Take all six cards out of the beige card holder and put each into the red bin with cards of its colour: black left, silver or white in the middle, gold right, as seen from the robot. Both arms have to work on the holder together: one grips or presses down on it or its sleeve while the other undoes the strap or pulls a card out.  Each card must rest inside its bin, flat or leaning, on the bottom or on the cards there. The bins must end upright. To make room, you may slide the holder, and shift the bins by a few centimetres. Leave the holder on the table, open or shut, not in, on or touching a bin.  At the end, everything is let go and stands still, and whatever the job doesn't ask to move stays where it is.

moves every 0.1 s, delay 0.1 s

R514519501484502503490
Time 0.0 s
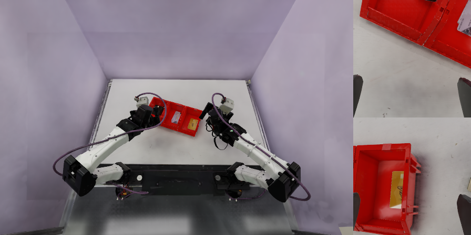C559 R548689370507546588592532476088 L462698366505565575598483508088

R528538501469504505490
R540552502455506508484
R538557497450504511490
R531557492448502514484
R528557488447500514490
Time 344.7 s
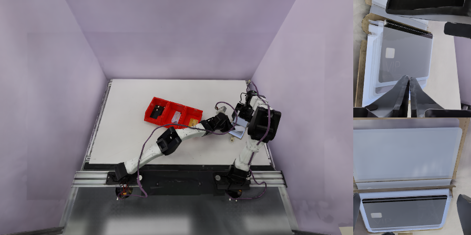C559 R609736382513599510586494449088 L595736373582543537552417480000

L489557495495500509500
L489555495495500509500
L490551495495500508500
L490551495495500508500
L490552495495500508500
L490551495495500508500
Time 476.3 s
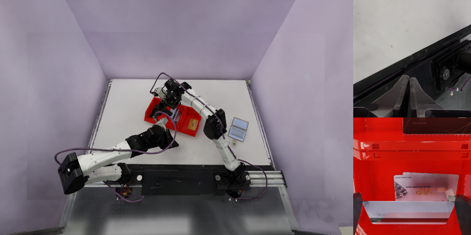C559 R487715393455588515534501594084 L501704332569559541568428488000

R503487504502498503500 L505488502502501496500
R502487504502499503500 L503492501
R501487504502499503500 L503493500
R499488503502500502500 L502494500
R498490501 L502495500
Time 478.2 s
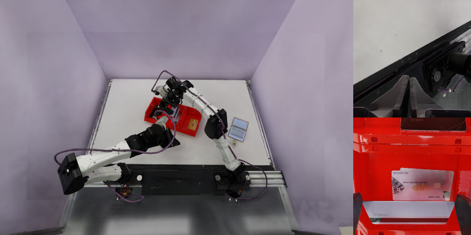C559 R488712394453587515533501594084 L503701332572555542565426486000

R502543501
R498543506503500502500
R493532512506500504500
R491522513507500505500
R491513514507500505500
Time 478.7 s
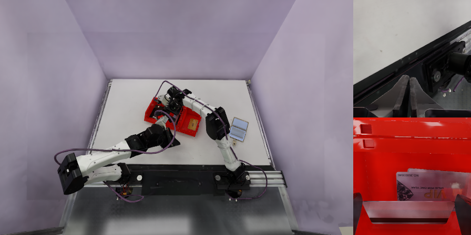C559 R492729390457590510533505594084 L503701332572555542565426486000

R491510514507500505500
R493505512506500504500
R494501510504500503500
R496498508503500502514
R497498507503500502505
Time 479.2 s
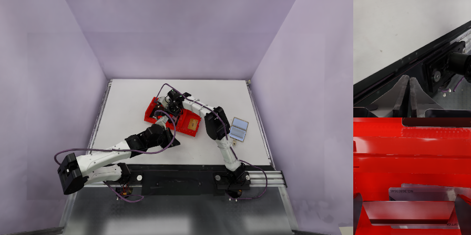C559 R490734391454588514533502594084 L503701332572555542565426486000

R497498506503500502500
R497498506
R498499505
R499499503
hold
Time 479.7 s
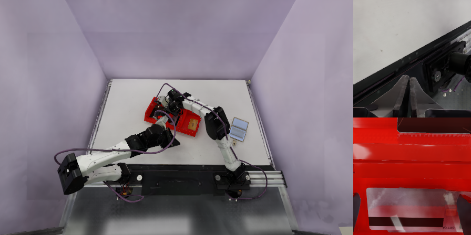C559 R489734393453587516533501594088 L503701332572555542565426486000

hold
R501479499
R501458499
R503435500
R504418501
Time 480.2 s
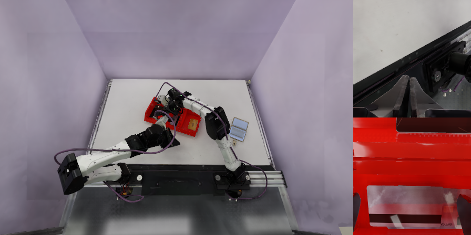C559 R489729394452586516533501594088 L503701332572555542565426486000

R537427504498512498488
R571447505494525495488
R603475500489537492479
R615486501489544492487
R612494492491545494480
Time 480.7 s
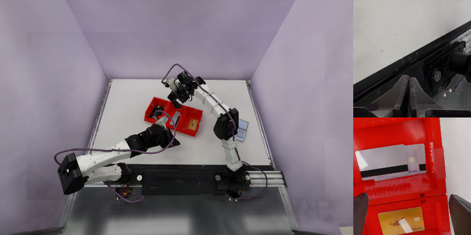C559 R506702400456585529553498585069 L503701332572555542565426486000

R603497487494545496488
R596504479496545498479
R591507478500545499487
R587513473502546499479
R585517469503547499487
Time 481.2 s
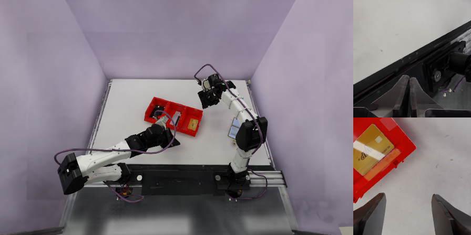C559 R548701391479589541590501544039 L503701332572555542565426486000

R580523464504547499479
R576528460504547499487
R570534455505547499482
R565538452505547499490
R556543460505538499487
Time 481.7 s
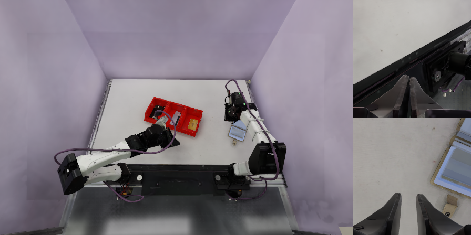C559 R579710371506588548599500488009 L503701332572555542565426486000

R549545470504529499500
R541548484503517498500
R535550493502508498500
R523543501502503498500
R513534507
